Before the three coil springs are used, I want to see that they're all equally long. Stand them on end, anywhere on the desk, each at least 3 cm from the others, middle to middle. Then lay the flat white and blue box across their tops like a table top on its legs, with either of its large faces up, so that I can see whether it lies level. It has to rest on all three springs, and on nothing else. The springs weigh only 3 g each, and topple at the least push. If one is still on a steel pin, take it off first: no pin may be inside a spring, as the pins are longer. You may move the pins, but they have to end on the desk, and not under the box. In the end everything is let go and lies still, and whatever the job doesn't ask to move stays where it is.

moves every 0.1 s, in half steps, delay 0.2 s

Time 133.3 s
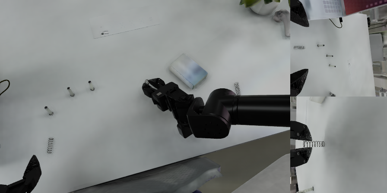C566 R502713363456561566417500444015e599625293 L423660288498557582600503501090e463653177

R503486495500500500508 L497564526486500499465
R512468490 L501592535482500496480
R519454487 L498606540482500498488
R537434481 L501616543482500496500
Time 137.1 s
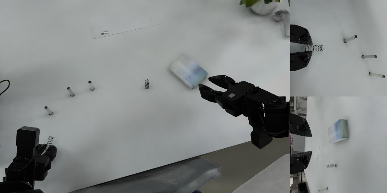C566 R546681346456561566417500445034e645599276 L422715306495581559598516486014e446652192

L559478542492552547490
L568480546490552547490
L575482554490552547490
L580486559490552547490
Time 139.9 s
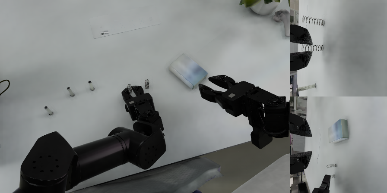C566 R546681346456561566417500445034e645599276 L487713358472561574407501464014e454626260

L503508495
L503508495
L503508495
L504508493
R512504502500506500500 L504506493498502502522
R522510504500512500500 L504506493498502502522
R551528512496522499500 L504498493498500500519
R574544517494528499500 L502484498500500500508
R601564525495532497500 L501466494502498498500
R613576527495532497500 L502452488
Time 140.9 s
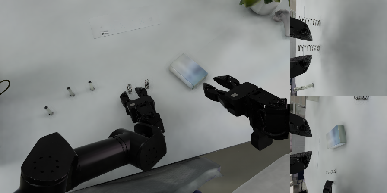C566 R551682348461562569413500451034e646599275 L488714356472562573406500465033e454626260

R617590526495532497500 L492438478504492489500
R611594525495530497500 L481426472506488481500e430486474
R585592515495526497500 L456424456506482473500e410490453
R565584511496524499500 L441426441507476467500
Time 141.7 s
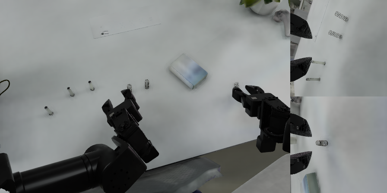C566 R586711357492566574401501489034e643608274 L477694341475565572416523450043e430621249

L413448417505482476520
L409448416505482476511
L411448417507480475500
L409450416506478473500
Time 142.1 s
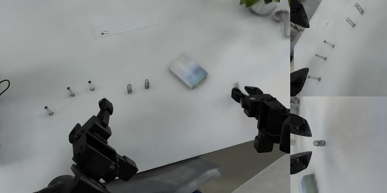C566 R586713357493567574400500491034e642611273 L459684324477567571430539441089e413615229

L421454427505480475500
L428454441506482479500
L455468460505488485500
L468476475504490491500
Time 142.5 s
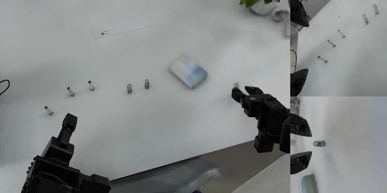C566 R587713357494567574400501491034e642611273 L441674306481569570449554433092e402602205

L487484491503496496500
L494490501
L499492504
L501494504
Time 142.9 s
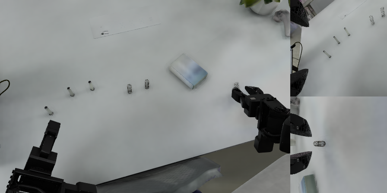C566 R587713357494567574400501491034e642611273 L435672301481569570456558431092e401596196

L501494504
L499494504
L500494502
L500496502
hold
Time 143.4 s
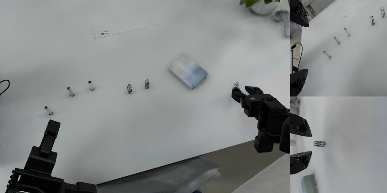C566 R587713357494567574400501491034e642611273 L435671302481569570456558431092e401596196

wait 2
R500506498
R502514498500502502500
R502522498
R503526496500504500500
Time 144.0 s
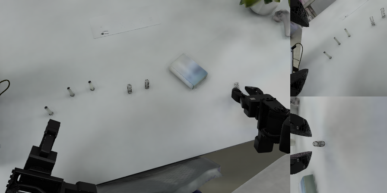C566 R587714357494567574400501491034e642611273 L435671302481568570456558432092e401596196

R501526496
R499524496
R502514498500500500465
R500506498500500502465
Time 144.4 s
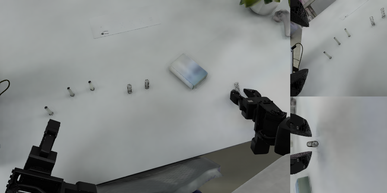C566 R587718357495566575400500493034e640614274 L435671302481568570456558432092e401596196

R500502498500500502475
R500502498500500500487
R500502498500500500487
R500502498500500500487
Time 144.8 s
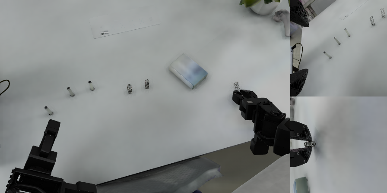C566 R587720357495566575400500493014e640615274 L435671302481568570456558432092e401596196

R500496498
R500490498498502502490
R496474499492508509490
R491460502487516516490
R472444507479526524490
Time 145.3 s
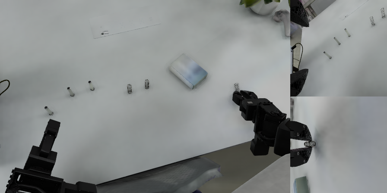C566 R587719356495568573400499495014e640614274 L435671302481568571456558432092e401596196

R456440503471534531490
R430440504468538538490
R414446503467538540490
R394456499465538540490
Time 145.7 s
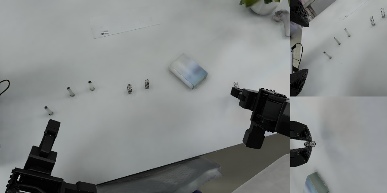C566 R581711354496580560403482518014e641609275 L435671302481568571456558432092e401596196

R382462497465540540490
R372470497465540540490
R371476494465540540490e438552526
R369484492465542540490e431560519
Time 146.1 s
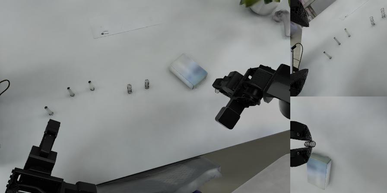C566 R564705352488590541418467548014e637611280 L435671302481568571456558432092e401596196

R370496488463542540490
R376504487461540539490
R382506490461542539490
R397514495463542540490
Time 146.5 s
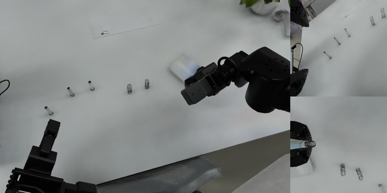C566 R537703349471593523447465577014e623621285 L435671302481568571456558432092e401596196

R407520494463542540490
R435530497462542537490
R448532496464538536490
R471534500472530527490e468540469
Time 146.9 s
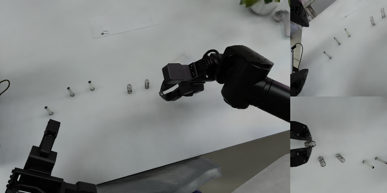C566 R513706346447585508486482597014e609632284 L435671302481568571456558432092e401596196

R484532501480522520490e475532472
R494524501489514512490
R500518502497506505490
R498508502
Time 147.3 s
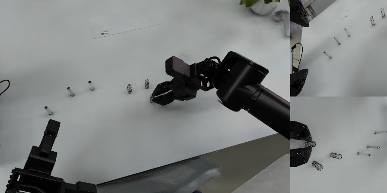C566 R507712346435575505506499600014e602639279 L435671302481568571456558432092e401596196

R502508500
R504506499
R504506499
R504506499
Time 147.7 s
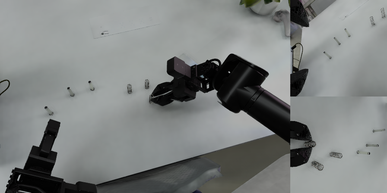C566 R506713346433574506507499600014e601640278 L435671302481568571456558432092e401596196

R504506499
R504506499
R504506499
R504506499
R504506499
R504504499498502498522
R502502498498502498522
R504496499498500498518
R502482502502498500507
R509464506502502500500
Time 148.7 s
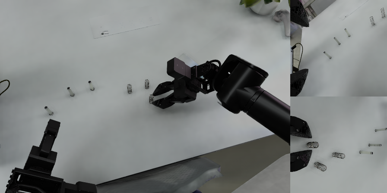C566 R507714346434575505508500600030e602640278 L435671302481568571456558432092e401596196

R515454505500506500500
R528448524500518500500
R539448540500528498500
R558462565501540496540
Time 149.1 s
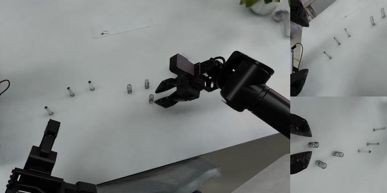C566 R509710346435576506510501599034e604639278 L435671302481568571456558432092e401596196

R570474586499548496540
R581494596497552495540
R579504602499552496531
R568514585497548495520
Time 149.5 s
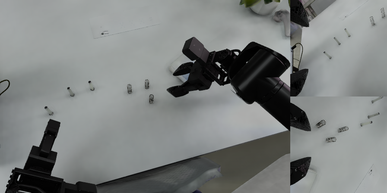C566 R524705360444579525542501591067e606639277 L435671302481568571456558432092e401596196

R557516573497544495511
R531510547498532498500e456510503
R517506528500522498500e465508499
R502500513502510500500
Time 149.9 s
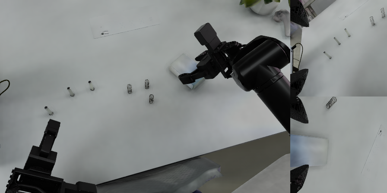C566 R537709374457582538567500575092e601640278 L435671302481568571456558432092e401596196

R499498506
R497494505
R497492505
R497492505
